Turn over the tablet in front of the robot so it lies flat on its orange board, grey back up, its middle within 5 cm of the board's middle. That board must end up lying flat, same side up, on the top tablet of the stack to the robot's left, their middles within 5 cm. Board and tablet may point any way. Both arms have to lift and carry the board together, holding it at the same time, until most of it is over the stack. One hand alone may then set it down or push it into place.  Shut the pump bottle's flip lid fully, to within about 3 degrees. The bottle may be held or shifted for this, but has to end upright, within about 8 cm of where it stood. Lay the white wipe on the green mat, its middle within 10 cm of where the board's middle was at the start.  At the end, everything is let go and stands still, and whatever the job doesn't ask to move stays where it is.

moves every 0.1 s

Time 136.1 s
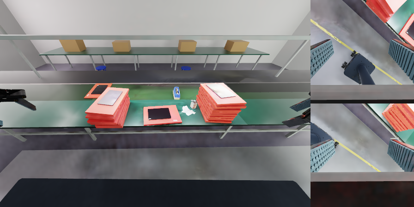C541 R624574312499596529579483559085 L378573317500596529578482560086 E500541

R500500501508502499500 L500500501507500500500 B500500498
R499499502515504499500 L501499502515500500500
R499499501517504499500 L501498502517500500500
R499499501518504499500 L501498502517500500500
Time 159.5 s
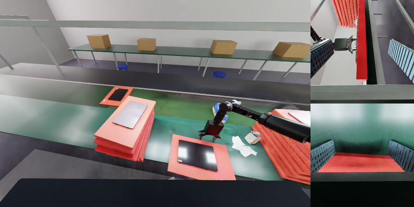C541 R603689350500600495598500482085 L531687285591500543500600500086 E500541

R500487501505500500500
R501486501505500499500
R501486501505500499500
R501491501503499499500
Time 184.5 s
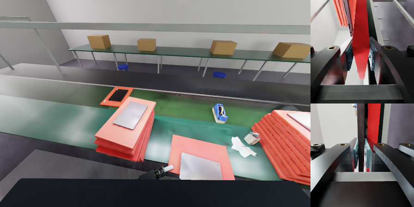C541 R564686284527500596499600500010 L524691305594500534500600500021 E500541

R500501500
R500501500
R500501500
R500501500
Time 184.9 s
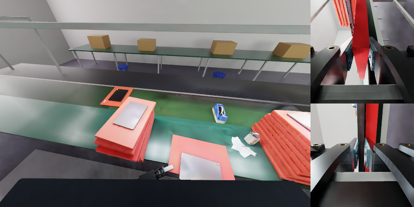C541 R564687284527500596499600501010 L524691305594500534500600500021 E500541

R499501500
R499502500
R500502501
R500501501
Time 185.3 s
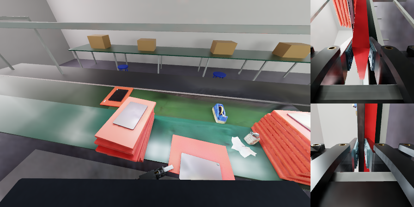C541 R564688284528499596500600501010 L524691305594500534500600500021 E500541

R500501500
R500500500500500500531
R500500500500500500531
R500500500500500500526
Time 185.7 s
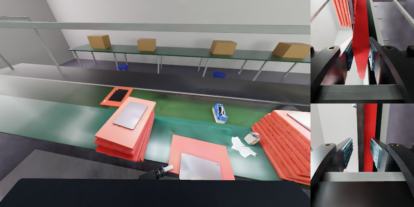C541 R564688284528499596500600501035 L524691305594500534500600500021 E500541

R500499500499500500508
hold
hold
hold
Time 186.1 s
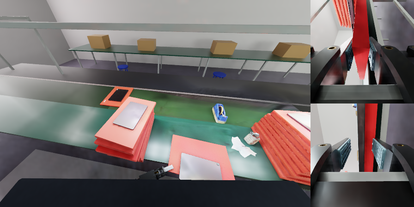C541 R564687284527499596500600501038 L524691305594500534500600500021 E500541

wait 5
R498501494
R496502489
R495502487
R496502487500499500500
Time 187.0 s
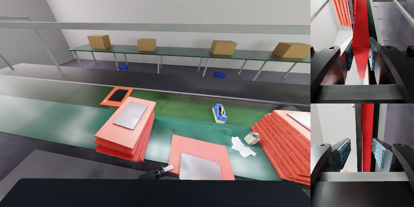C541 R562689280527500596500600501038 L524691305594500534500600500021 E500541

R497502491
R498503492
R497505491
R498509494
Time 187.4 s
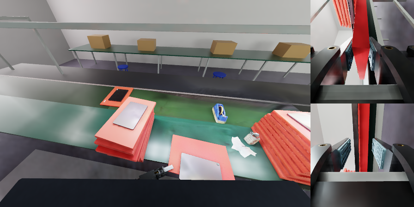C541 R561690277526499597500600501038 L524691305594500534500600500021 E500541

R498512498
R499509499
R501502505
R503500512
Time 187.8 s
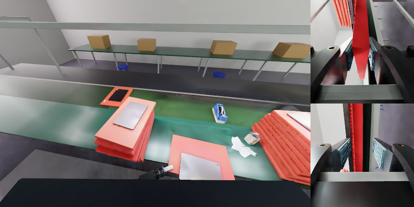C541 R561694277526499596500600501038 L524691305594500534500600500021 E500541

R503500511
R503499511
R504499512
R504499513
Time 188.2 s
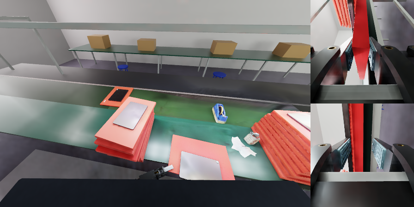C541 R563693281526499596500600501038 L524691305594500534500600500021 E500541

R504499514
R504498514
R504498513
R504499513
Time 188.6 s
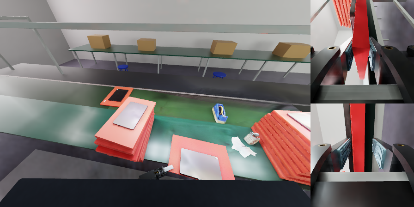C541 R564693288526499596500600501039 L524691305594500534500600500021 E500541

R504500514
R504500514
R504499513
R504499513
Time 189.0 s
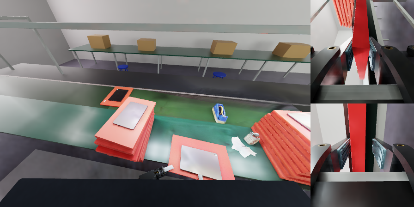C541 R566693293526499596500600501039 L524691305594500534500600500021 E500541

R503500510
R502500507
R502500507
R506499501500498500500
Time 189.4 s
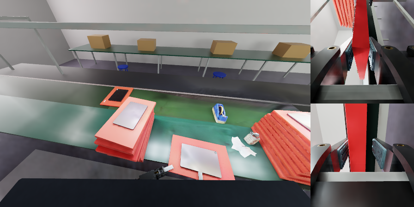C541 R567693297526499597500600501039 L524691305594500534500600500021 E500541

R509498494500496500500
R511498492501495500500
R511498491500496500500
R511498491500496500500
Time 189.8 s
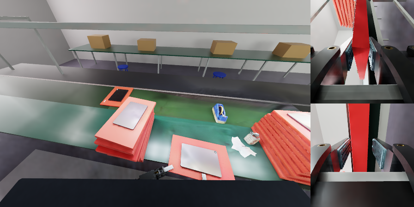C541 R571692294521499598500600501039 L524691305594500534500600500021 E500541

R507499494
R508500496500496500500
R511499496500493500500
R513499496500493499500
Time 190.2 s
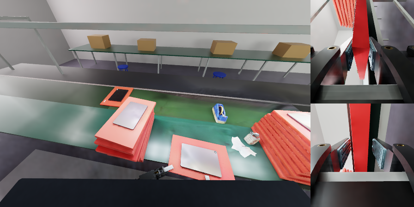C541 R575692292514499599500600501039 L524691305594500534500600500021 E500541

R514500496500493499500
R513500496500493500500
R509499497500495500500
R509499497500495500500
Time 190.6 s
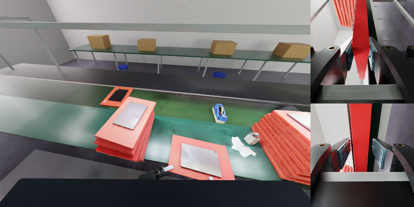C541 R580691290503499600500600501039 L524691305594500534500600500021 E500541

R512500496500493500500
R513500496500492500500
R514500496500492500500
R514499496500493499500
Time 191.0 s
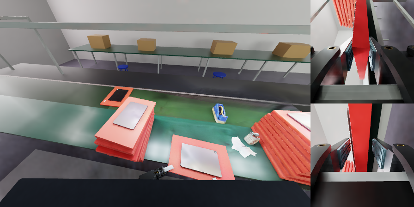C541 R586691288492499600499600501039 L524691305594500534500600500021 E500541

R513499496500493499500
R513500497500492500500
R513500497500492500500
R513499496500493499500
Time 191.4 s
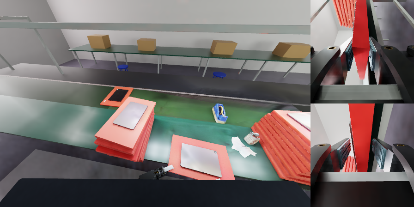C541 R591691287481498598499600501039 L524691305594500534500600500021 E500541

R513499496500493499500
R513500496500492500500
R513500497500492500500
R513500498500493500500
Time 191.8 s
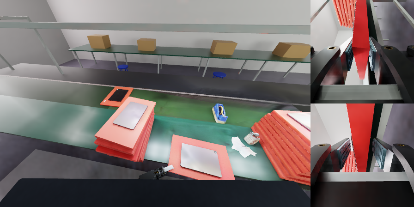C541 R596692285469499595499600500039 L524691305594500534500600500021 E500541

R513500498500493500500
R514499497500493499500
R510499498500495499500
R509500499500496500492
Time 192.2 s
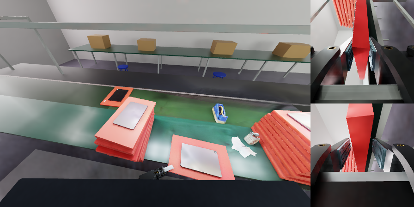C541 R601692284461500592499600500038 L524691305594500534500600500021 E500541

R512500500500494500492
R513499500500494500495
R513499500500494500500
R513500499500493500500
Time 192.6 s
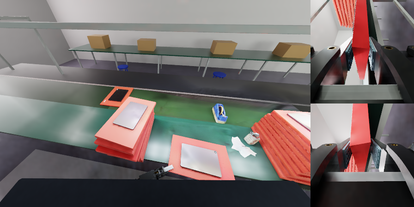C541 R607692283453500588499600500030 L524691305594500534500600500021 E500541

R509500500500496499500
R505499501
R505499502
R503500501500500500469
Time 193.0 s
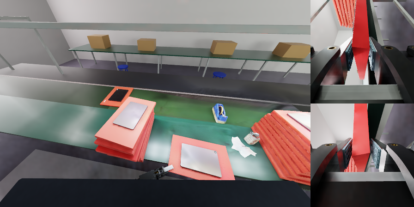C541 R609691284451500587500600500026 L524691305594500534500600500021 E500541

R500500500500500501469
R500499500500500501480
R499499500500500500480
R500500500500500500480
R500496500 L500495500
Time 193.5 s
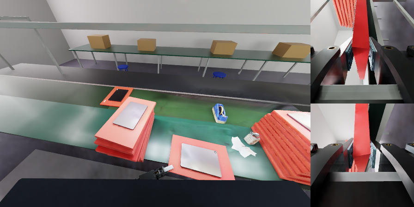C541 R609691284450500587500600500021 L524691305594500534500600500021 E500541

R499492500 L500491500
R500491500 L498491501
R498491500 L497492500
R496489501 L494491501
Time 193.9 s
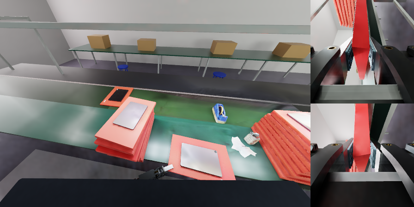C541 R609689284450501587499600499021 L524689305594501534500600499021 E500541

R493488502 L492490502
R492488502 L491490502
R493488501 L491489502
R493488501 L491489502
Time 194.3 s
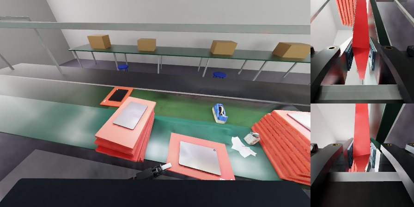C541 R605684284450501587499600499021 L520683306594501534500600499021 E500541

R493488502 L491489502
R493488502 L490490502
R495492501 L494493501
R495492501 L495493501
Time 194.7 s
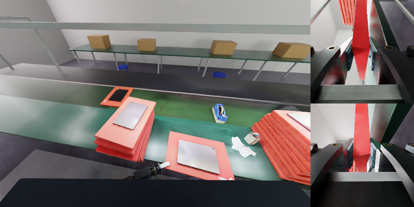C541 R603680285450500587500600499021 L518680307594501534500600499021 E500541

R494489501 L493490501
R494487502 L492489502
R493487502 L492488502
R493487501 L492488501
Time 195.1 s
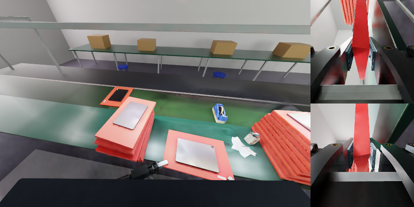C541 R599675286450501587500600499021 L514675307594501534500600499021 E500541

R493488501 L492489501
R493488501 L491489502
R493488501 L492489502
R495487502 L494489501
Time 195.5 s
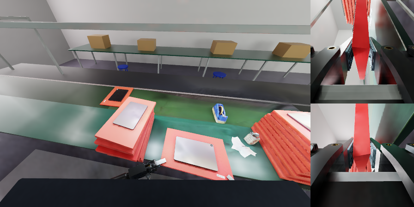C541 R596670286450501587500600499021 L511670308594501534500600499021 E500541

R496487502 L494488501
R495486501 L494487501
R495486501 L495487501
R496486501 L495487502
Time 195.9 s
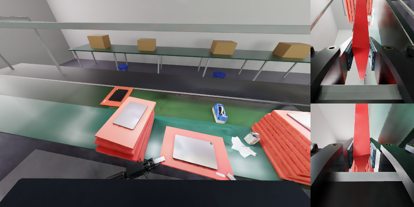C541 R594665287450501587500600499021 L509664308594501534500600499021 E500541

R496486501 L495487502
R496487501 L495487501
R497486501 L496487501
R498485501 L497487501
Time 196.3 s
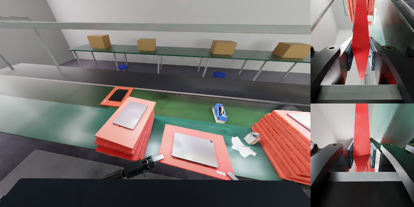C541 R592660287450501587500600499021 L507660309594501534500600499021 E500541

R498486500 L497487501
R498486500 L497486501
R498485501 L497486501
R498485501 L497486501
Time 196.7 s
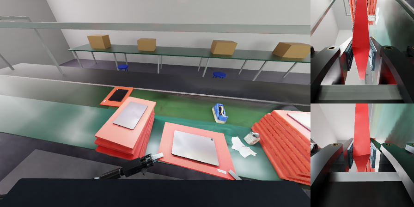C541 R591654288450500587500600499021 L506654309594501534500600499021 E500541

R498485500 L497486500
R498486500 L498487500
R498486501 L498487501
R498485501 L497486501
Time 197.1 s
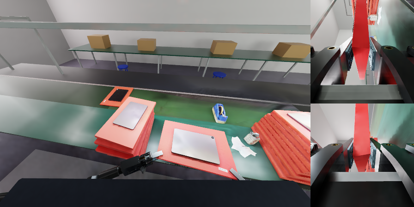C541 R590648288450501587500600499021 L505648309594501534500600499021 E500541

R499485500 L497486501
R499486500 L498486501
R498486501 L498486501
R498485501 L497487501
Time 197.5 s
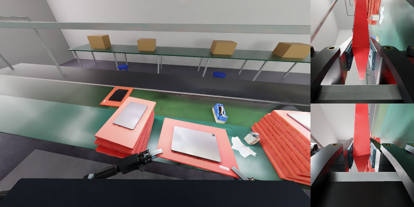C541 R589641288450500587500600499021 L504641310594501534500600499021 E500541

R499485500 L498487501
R499485500 L498486501
R498485501 L498486500
R498486501 L497486501
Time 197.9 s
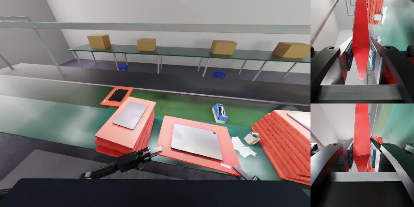C541 R588635288450501587500600499021 L503635310594501534500600499021 E500541

R499486500 L497486501
R498485500 L498486501
R498484501 L498486501
R499487501 L499489500
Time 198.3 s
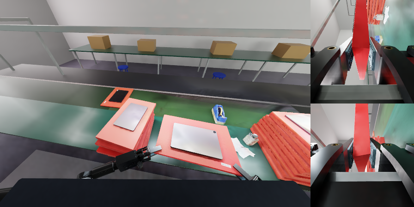C541 R591637293450500586500600499021 L506637314594500535500600499021 E500541

R499494500 L500494500
hold
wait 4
R494499502 L494499501
R489499504 L488499503
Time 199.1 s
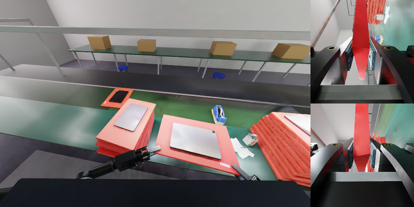C541 R589638294450500586500600500021 L504637315594500535500600499021 E500541

R487499505501499500490 L486499503
R487499505 L486499503500499500490
R487499505 L487500503
R487499505 L487500504
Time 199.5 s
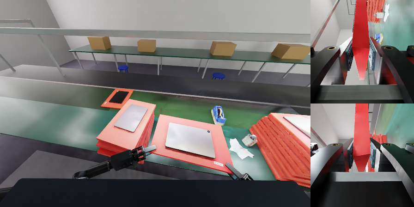C541 R585636293449499586500600500021 L499636313594500535500600500021 E500541

R490499504 L490499503
R490500504 L490500502
R488499505 L488498502500499499490
R487499505499499500490 L487500503
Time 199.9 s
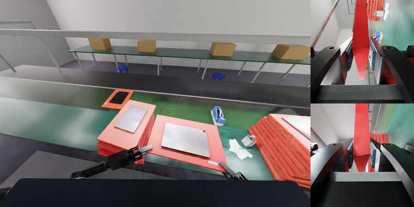C541 R579638295449499586500600501021 L493638315593500536500600500021 E500541

R487499505 L487499503
R488499505 L487499504
R487499505 L487500504
R490499504 L490499502
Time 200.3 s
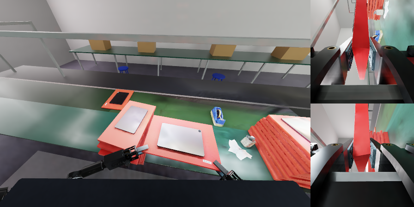C541 R571643297447500585500600500021 L485643316593500537500600500021 E500541

R490499504 L490499502500499500490
R488499505 L488499503
R488499505500499500490 L487499503
R487500505 L486500503
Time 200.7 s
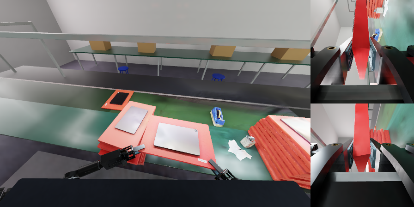C541 R565644299447500585500600500021 L479644318593500538500600500021 E500541

R487499505 L486499503
R487499505 L487498503500499500490
R491499504 L491500502
R491499504 L490500503
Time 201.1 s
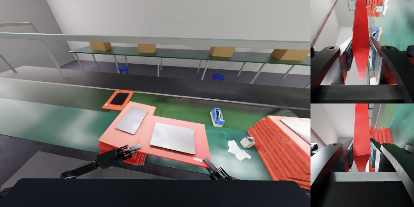C541 R563643296447500585500600500021 L478643314593500537500600500021 E500541

R488499505500499500490 L488498503
R487499505 L487500503
R487499505 L486500503
R487499505 L487499503499499500490
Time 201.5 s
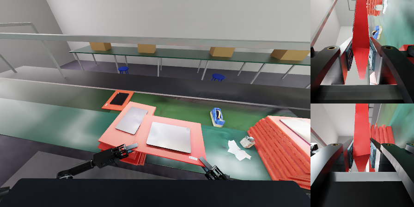C541 R558644298446499584500600501021 L472643316593500538500600500021 E500541

R487499505 L487499503
R490499504 L490499503
R490500504 L490500503
R488499505500499500490 L488500503
